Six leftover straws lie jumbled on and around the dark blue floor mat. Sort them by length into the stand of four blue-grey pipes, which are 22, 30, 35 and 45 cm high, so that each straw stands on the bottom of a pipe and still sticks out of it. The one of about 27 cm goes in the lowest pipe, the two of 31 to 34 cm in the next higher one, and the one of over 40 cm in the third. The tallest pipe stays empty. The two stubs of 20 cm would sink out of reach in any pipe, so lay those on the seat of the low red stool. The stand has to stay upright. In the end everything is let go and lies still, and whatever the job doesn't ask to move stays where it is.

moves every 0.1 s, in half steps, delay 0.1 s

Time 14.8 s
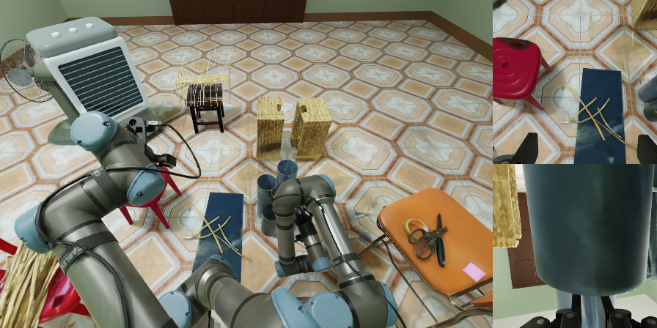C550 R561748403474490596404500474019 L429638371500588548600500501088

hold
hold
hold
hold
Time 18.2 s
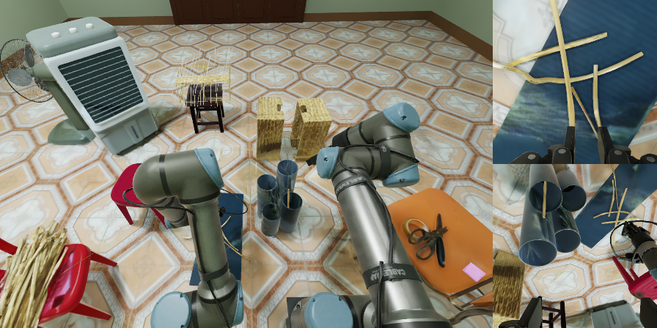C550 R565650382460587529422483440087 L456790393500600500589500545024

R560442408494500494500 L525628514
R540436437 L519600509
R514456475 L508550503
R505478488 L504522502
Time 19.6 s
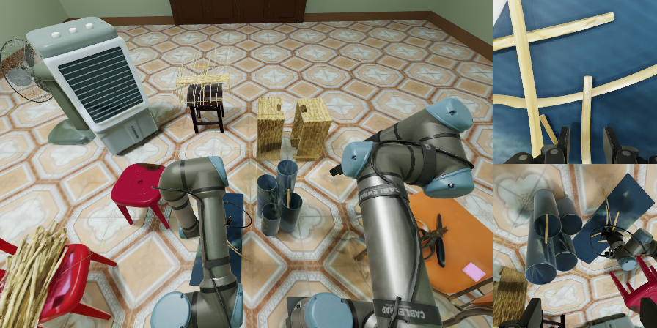C550 R573640368462589526421484441087 L460824395500600500588500547034

L500524500498500500492
L500512500498500500492
L500502500500500500466
L500500500500500500474
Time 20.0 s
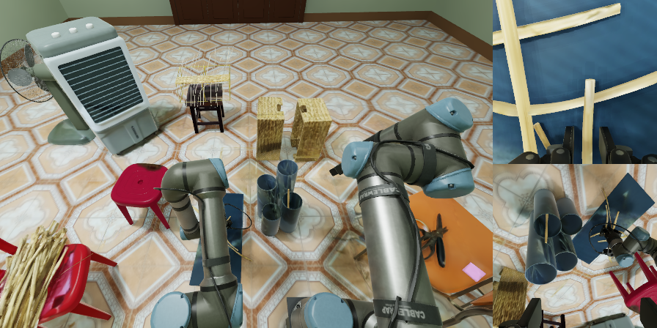C550 R573640368462589526421484441087 L460827395500600500588500547025

L500502500500500500475
L502502498500500498492
L500500502502500500492
L500500500500500500492
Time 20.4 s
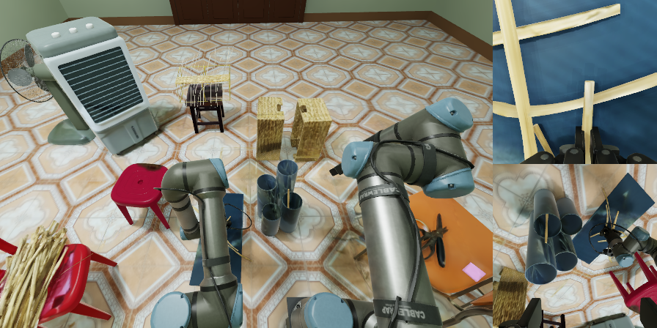C550 R573640368462589526421484441087 L460827395500600500588500547008

hold
hold
hold
hold
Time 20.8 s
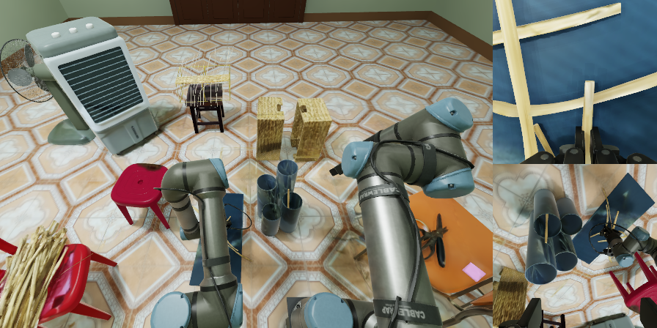C550 R573640368462589526421484441087 L460827395500600500588500547008

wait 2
L496470502
L490442507
L463400524
L442384540
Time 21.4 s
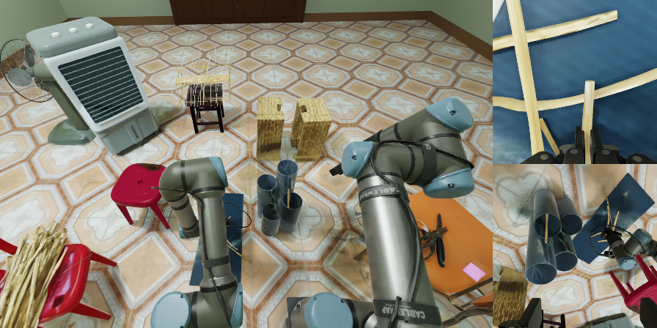C550 R573640368462589526421484441087 L458819396500600499588501547008

L421372551500498498492
L417378551
L409382556498500496492
L408384558
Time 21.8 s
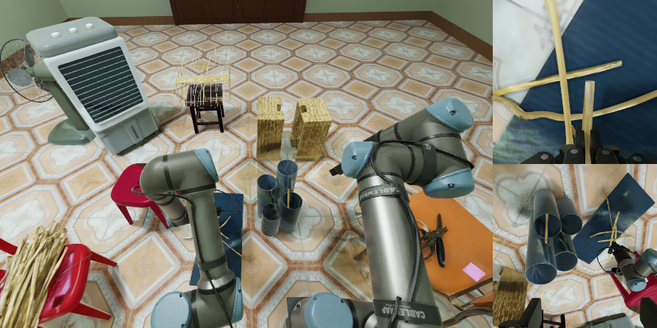C550 R573640368462589526421484441087 L444797405501600498588500547008

L402386560498500498492
L402390558498500498492
L398394561
L396396559498500498492
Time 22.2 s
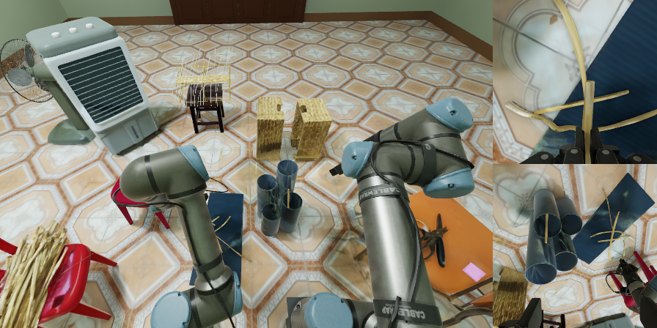C550 R573640368462589526421484441087 L426778415503600496588499547008

L392400561
L390402561496500498492
L388406561
L384408560498500498492
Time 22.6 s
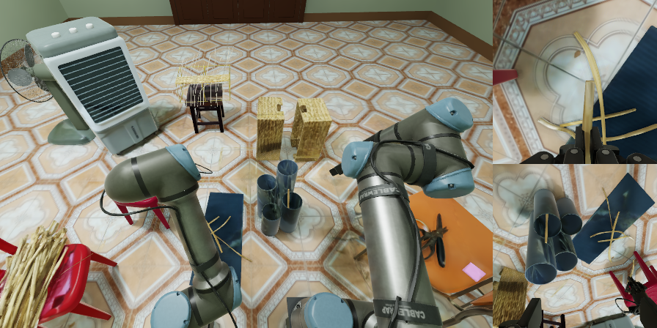C550 R573640368462589526421484441087 L407760426504600494588499547008

L380416560
L376422562498500498492
L374436560
L369440559
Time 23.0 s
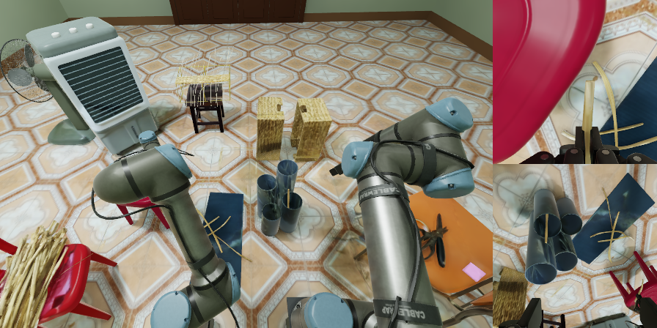C550 R573640368462589526421484441087 L385746438505600493588499547008

L366454559
L362464559
L359490557
L359506553
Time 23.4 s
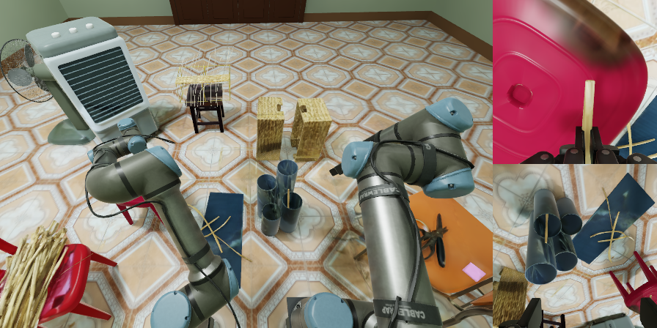C550 R573640368462589526421484441087 L360739449505600493588499547008

L388524541
L416532529
L461524513
L480512505
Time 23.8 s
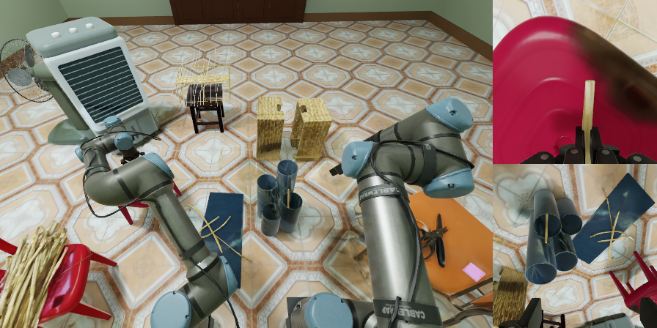C550 R573640368462589526421484441087 L343744455505600493588499547008

hold
hold
L500518498
L498538498
L498548498
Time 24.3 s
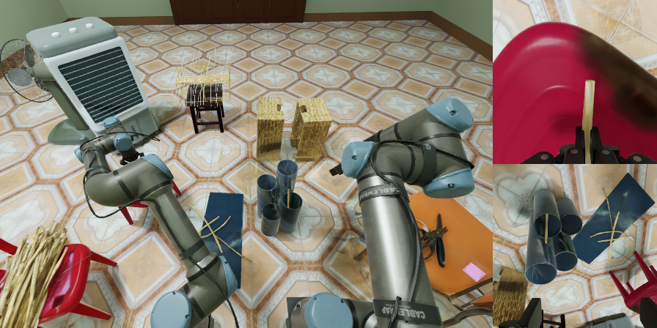C550 R573640368462589526421484441087 L343746455505600493588499547008

L500544498
L500528498500500500516
L500518498500500500516
L500508498500500500516
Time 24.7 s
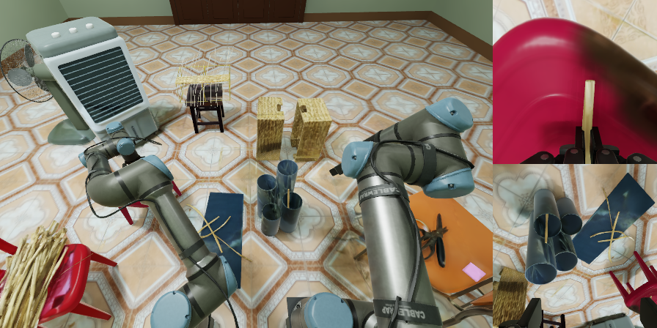C550 R573640368462589526421484441087 L343752455505600494588499547018

L500506498500500500506
hold
hold
hold
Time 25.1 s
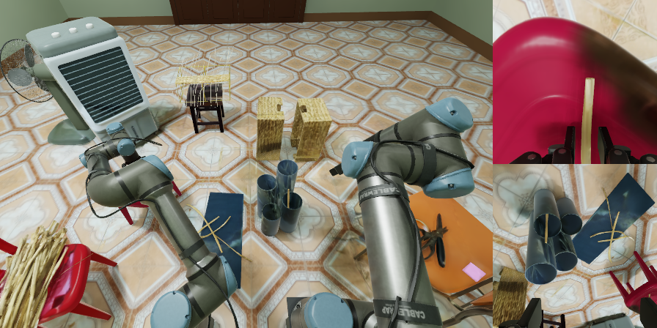C550 R573640368462589526421484441087 L343752455505600494588499547024

hold
hold
L512478493
L525454488
L570444465
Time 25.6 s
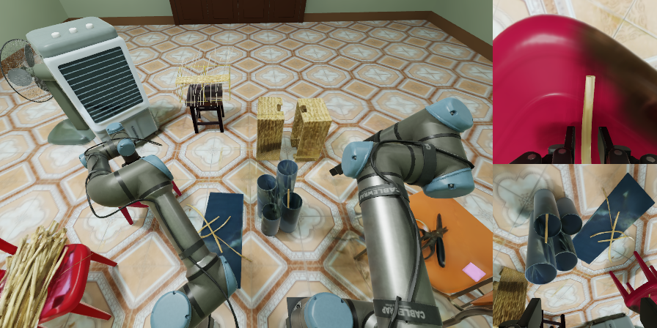C550 R573640368462589526421484441087 L345750453505600493588499547024

L607450449502500502500
L636472427506500504500
L637482425510500507500
L637502419515500509500
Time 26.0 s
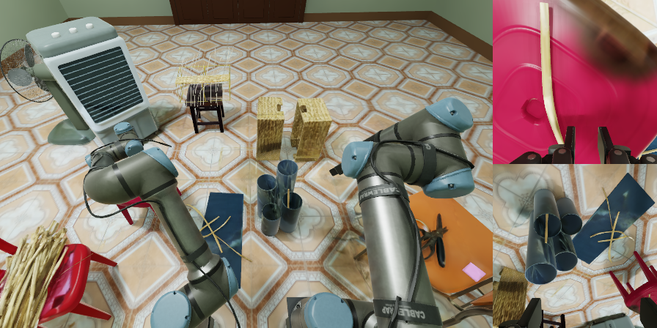C550 R573640368462589526421484441087 L366745442503600496588499547024

L635510419517500509500
L631522417519500509500
L629528418519500509500
L627538416519500511500
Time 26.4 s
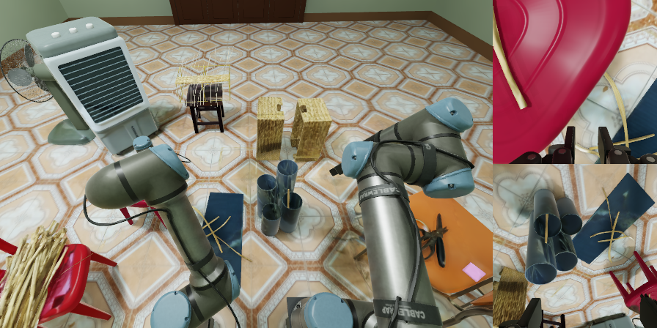C550 R573640368462589526421484441087 L390749427498600507588499547024

L625544414519500511500
L619552414519500511506
L615556414519500509506
L611564415517500509507
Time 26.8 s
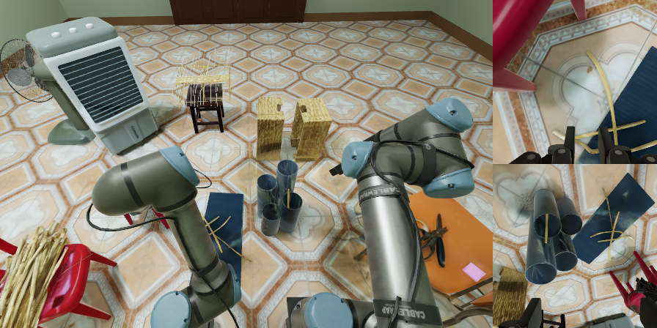C550 R573640368462589526421484441087 L412758411491598518588499547030

L611570413517500509500
L606582411517500511500
L602584411517500511500
L599590413515500509500
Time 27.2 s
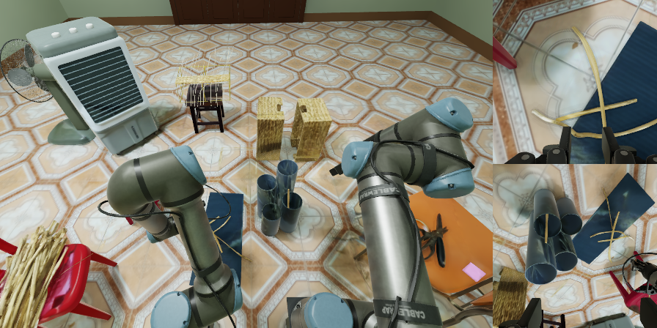C550 R573640368462589526421484441087 L432772395485595529588500547031

L595594414514500507500
L591602414510500505500
L587606414506500504500
L581612419
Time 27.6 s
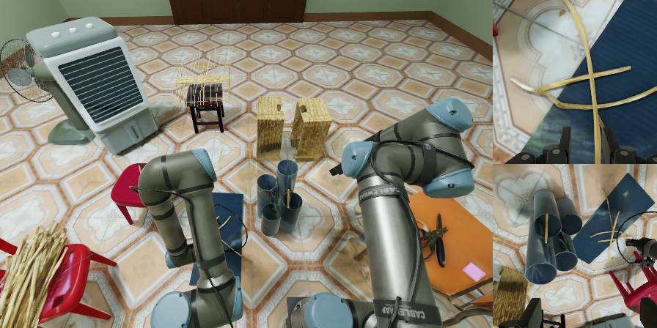C550 R573640368462589526421484441087 L448790379481592536588500547031

L577616419
L560600440
L545582457
L521542483
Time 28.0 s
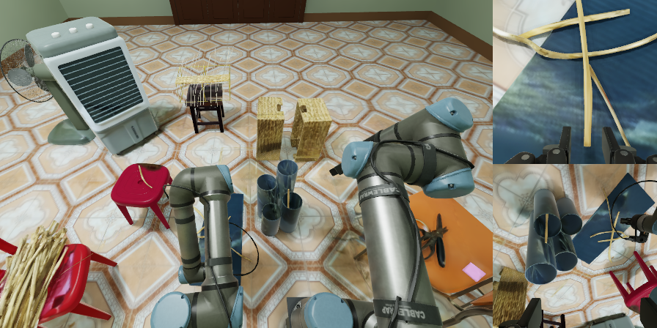C550 R573640368462589526421484441087 L460808367481592536588500547031

L507518492
hold
hold
hold
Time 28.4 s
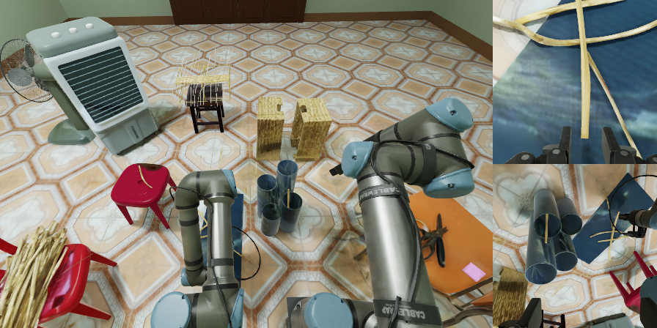C550 R573640368462589526421484441087 L461810366481592536588500547031

hold
L495530512
L490560525
L486574529
L488564525
L489548519
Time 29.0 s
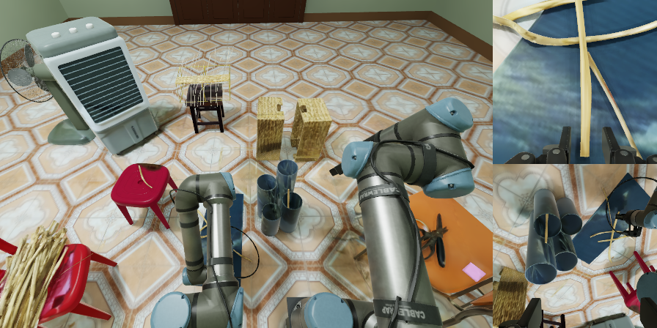C550 R573640368462589526421484441087 L459821371481591536588500547031

L493542516
L497524508500500500495
L498512504500500500495
L498502500500500500469
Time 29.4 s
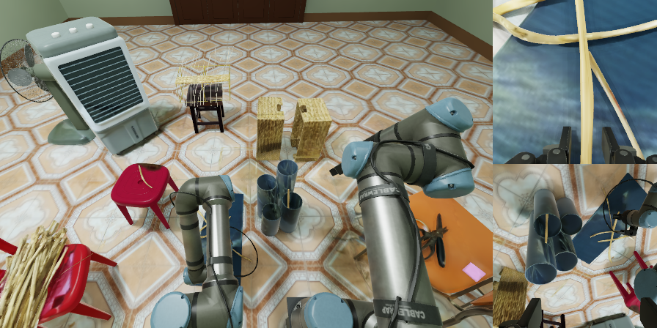C550 R573640368462589526421484441087 L458826373481591536588500547026

L498502500500500500474
L500502500500500500475
L500502500500500500492
L500502500500500500492
